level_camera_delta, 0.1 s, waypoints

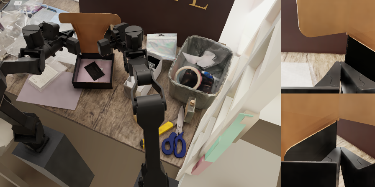R -112 718 709, -53 20 83, 85 9 52, 0. L -277 716 711, 48 22 85, 88 -9 -48, 0. Camera 882, 0 86 51, 100 0 0

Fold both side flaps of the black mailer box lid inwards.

R496500494503499501500 L500500494504500499500
